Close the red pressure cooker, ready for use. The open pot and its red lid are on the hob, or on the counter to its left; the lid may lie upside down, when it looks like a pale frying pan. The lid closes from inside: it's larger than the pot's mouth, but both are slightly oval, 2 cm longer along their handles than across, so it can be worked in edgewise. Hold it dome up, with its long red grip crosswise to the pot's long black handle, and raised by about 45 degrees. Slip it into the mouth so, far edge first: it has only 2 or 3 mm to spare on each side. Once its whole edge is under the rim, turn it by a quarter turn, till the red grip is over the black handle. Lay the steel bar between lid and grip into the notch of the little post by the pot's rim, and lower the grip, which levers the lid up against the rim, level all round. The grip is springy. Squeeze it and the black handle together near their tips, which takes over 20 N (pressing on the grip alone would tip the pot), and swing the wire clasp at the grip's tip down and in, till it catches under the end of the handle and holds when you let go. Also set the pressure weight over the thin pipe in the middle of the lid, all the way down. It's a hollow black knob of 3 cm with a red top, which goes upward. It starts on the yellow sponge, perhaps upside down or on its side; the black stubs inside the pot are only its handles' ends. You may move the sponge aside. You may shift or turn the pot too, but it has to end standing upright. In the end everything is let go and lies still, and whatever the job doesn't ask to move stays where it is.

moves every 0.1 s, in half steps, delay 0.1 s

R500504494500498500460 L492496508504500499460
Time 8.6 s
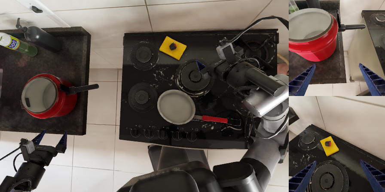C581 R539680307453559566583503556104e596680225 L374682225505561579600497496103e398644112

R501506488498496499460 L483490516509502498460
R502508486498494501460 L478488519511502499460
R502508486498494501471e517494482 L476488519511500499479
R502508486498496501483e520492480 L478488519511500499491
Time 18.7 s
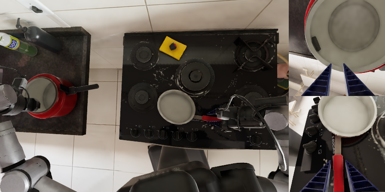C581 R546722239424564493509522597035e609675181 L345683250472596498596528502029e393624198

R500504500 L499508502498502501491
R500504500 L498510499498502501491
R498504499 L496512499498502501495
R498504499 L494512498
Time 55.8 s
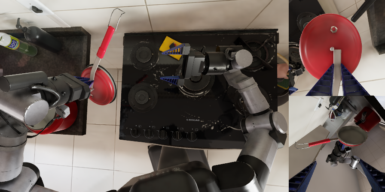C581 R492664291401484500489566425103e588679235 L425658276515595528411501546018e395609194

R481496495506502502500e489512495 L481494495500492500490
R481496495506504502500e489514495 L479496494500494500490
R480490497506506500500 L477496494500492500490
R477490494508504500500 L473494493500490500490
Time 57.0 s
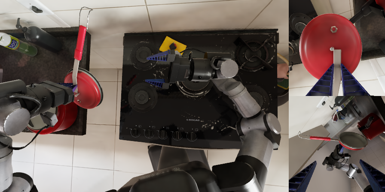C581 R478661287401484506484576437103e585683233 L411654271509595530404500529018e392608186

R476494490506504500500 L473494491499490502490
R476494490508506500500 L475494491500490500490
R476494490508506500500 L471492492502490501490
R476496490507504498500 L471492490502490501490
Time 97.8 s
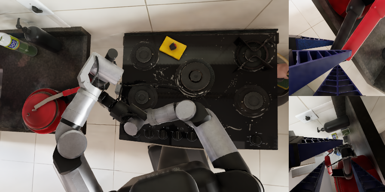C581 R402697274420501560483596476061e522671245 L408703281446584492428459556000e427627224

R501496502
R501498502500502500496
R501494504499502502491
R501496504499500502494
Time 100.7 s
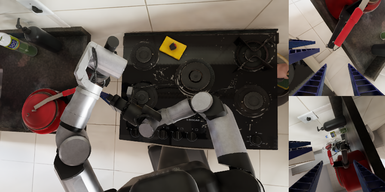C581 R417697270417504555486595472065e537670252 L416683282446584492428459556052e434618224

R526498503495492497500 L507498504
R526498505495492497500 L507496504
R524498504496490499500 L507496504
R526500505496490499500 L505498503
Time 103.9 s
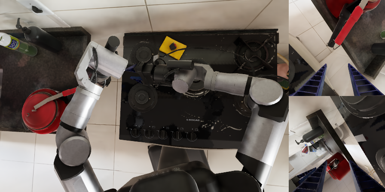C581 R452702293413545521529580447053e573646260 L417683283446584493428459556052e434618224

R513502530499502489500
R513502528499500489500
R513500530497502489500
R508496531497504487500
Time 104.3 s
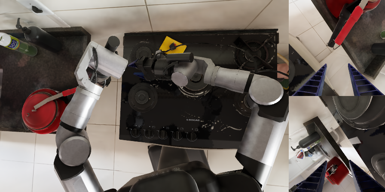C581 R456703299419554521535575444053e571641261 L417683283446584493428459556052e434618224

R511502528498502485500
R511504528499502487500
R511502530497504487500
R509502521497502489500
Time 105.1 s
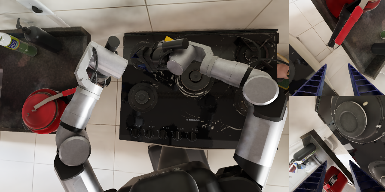C581 R461705309431569521546564439053e564634262 L417683283446584493428459556052e434618224

R518502525497504487500
R512500518499502489500
R514498518501504490500
R520500518499506487500
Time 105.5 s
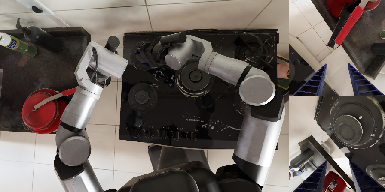C581 R465705313438575522549559436053e561631263 L417683283446584493428459556052e434618224

R522500518499506487500
R522500518499504487500
R524502519499504487500
R518500517501504490500
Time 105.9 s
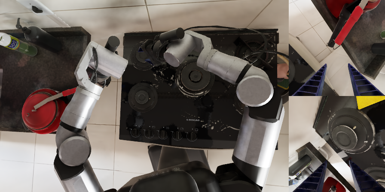C581 R470706316446581523552554434053e559629263 L417683283446584493428459556052e434618224

R519500513501504490500
R524498510501506490500
R527498513501506488500
R528500512501506488500
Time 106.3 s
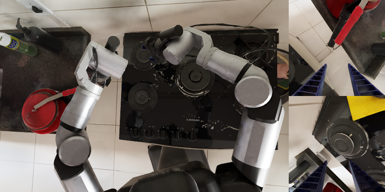C581 R475706318453585525553549431053e558626262 L417683283446584493428459556052e434618224

R526498513501506488500
R528500512499506487500
R528498512501506490500
R529498508503506490500
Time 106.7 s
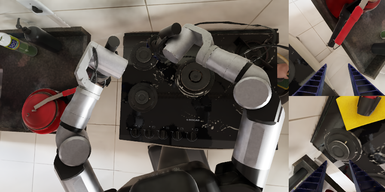C581 R480706320460588526554545429053e557624262 L417683283446584493428459556052e434618224

R530498504503506490500
R528498503501506490500e511500499
R530498506501506490500e510504501
R524496504500506492500
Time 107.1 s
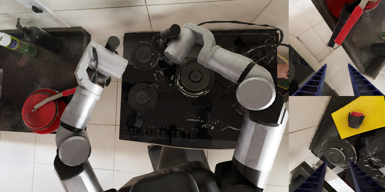C581 R486706321469590529553542427053e558622262 L417683283446584493428459556052e434618224

R522496504502504492500
R524498504502504492500
R530500506501506490500
R530500506501506490500
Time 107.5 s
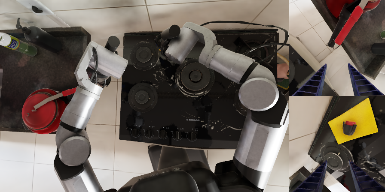C581 R492706322476592530553538424053e559621261 L417683283446584493428459556052e434618224

R527498507503506490500e508506500
R528498505503506490500e510508501
R518498501500504494500
R518498503500504494500
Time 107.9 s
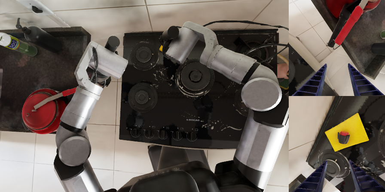C581 R498707323484594531552535422053e560621261 L417683283446584493428459556052e434618224

R517498507502504494500
R514502508
R513506505501502496500
R513508507501504496500
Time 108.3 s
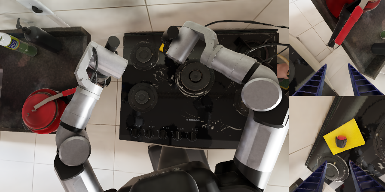C581 R501707323487594532551534421053e560621261 L417683283446584493428459556052e434618224

R511508507
R509508504501502496500e501516502
R509508504e501516502
R503504503501502498500
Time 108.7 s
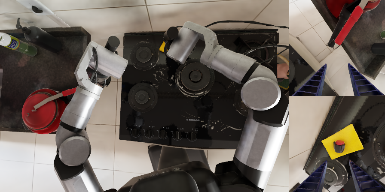C581 R503709324490594533551533420053e560622262 L417683283446584493428459556052e434618224

R505502505
R507504506501502496500
R507506506
R507506504
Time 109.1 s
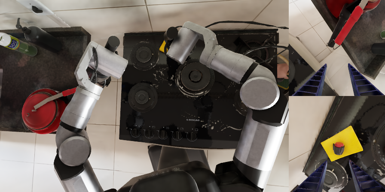C581 R504710325492594533550532420053e560623262 L417683283446584493428459556052e434618224

R509506506501502498500
R509506506
R507506506501502496500
R507506504
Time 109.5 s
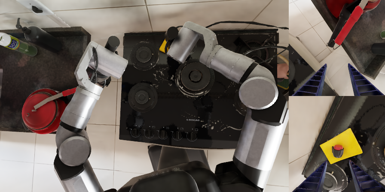C581 R506711326494594533550531419053e560624262 L417683283446584493428459556052e434618224

R505504503
R503500503
hold
hold
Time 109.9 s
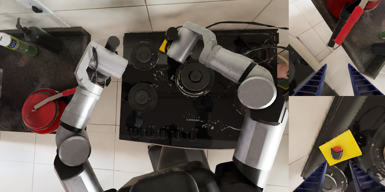C581 R507712326495594533550531419053e557625262 L417683283446584493428459556052e434618224

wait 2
R497514510497506495493
R496526514494510490493
R496530509494510492500
R499522510495508495500
R501512504497504497500
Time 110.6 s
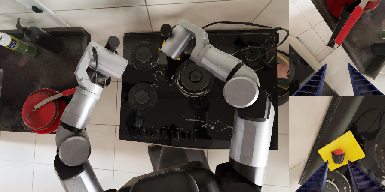C581 R506716328501595530546526415047e552628263 L417683283446584493428459556052e434618224

R499510502
R499512502
R498514501
R497510503
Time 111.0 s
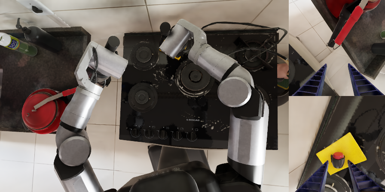C581 R507718329503596529546525415047e549631263 L417683283446584493428459556052e434618224

R497510503
R496510501500500500495
R494510500500500500495
R496506501500500500460
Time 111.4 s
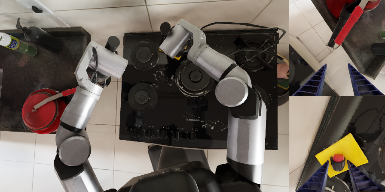C581 R506720330503596529545525414043e548632263 L417683283446584493428459556052e434618224

R498504499500500500460
R498500499500500500469
R498500499500500500469
R498502499500500500469
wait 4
R496488499502498501490
R494476498502496501490
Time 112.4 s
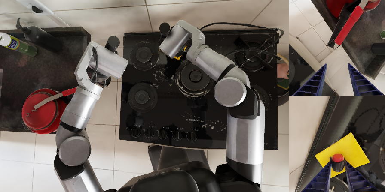C581 R506720329503595530546525415032e548632263 L417683283446584493428459556052e434618224

R494468498504494501490
R496468499504494501490
R494468498504494501490
R494470498504496501490
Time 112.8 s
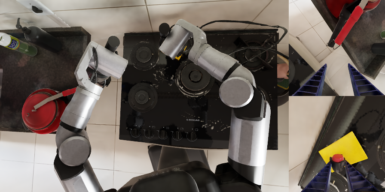C581 R505715329501595532549527417032e551628263 L417683283446584493428459556052e434618224

R486474496510490501490
R481478495516484502490
R476480490516480502490
R486486492510488501490e523496498
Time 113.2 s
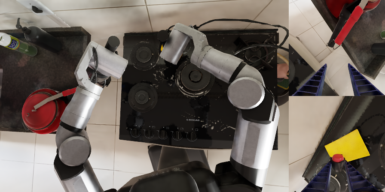C581 R502710329497591541555535425032e555624262 L417683283446584493428459556052e434618224

R484488492510488501490e523500498
R478488490514484504490
R474486487515482504490
R476486488518480503490
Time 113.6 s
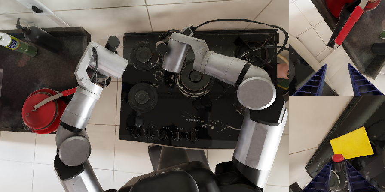C581 R498708327491587549562543434032e559623262 L417683283446584493428459556052e434618224

R476486490518478503490
R478488488514482502490
R478488490516482502490
R474486489520478503490e523510498
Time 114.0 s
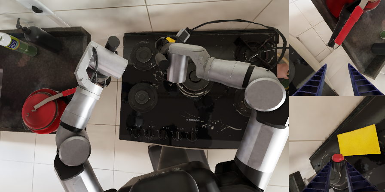C581 R494706326484581557568550447032e563621261 L417683283446584493428459556052e434618224

R478490488516482502490e521514499
R477492484514484502490
R474488487518482503490
R477490486516482502490
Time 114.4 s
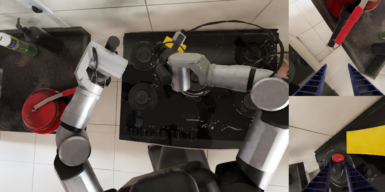C581 R490703324475573564574557464032e566623261 L417683283446584493428459556052e434618224

R480492482514484502490
R478490482515484504490
R476490479515482504490
R485494486510488503490
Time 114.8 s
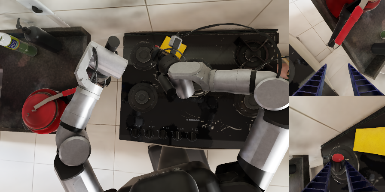C581 R485702321466564569576562481032e569624260 L417683283446584493428459556052e434618224

R485494486510490503490
R481488485514488504490
R481490478514486504490
R486492484512488503490
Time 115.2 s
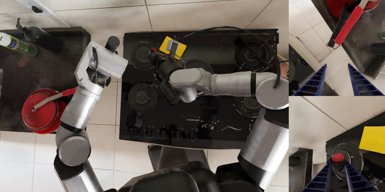C581 R481700317457556571576565495032e571627260 L417683283446584493428459556052e434618224

R486492482512490503490
R483490479514490504490
R481492476514488504490
R483492477514488504490
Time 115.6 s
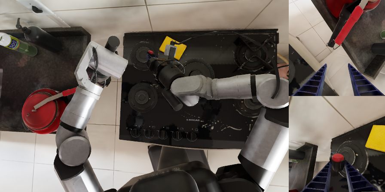C581 R478699314451550572575566506032e573630260 L417683283446584493428459556052e434618224

R485492478512490503490 L513502499500500494500
R487494478510492503490 L525506498499500487500
R487492478510492503490 L529506499500500485500
R486492476510492503490 L527508499502500486500
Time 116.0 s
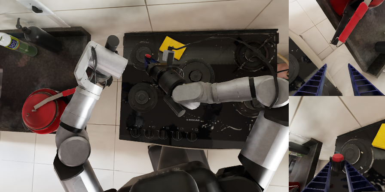C581 R475698310445543572573566517032e574633260 L420683283451587492426463556052e434618224

R484492475509492504490 L527508499502500486500
R485494478509492504490e507524498 L525508498499500487500
R490496477508494502490e507524498 L523506500499500487500
R488494474508494502490 L523506498501500488500
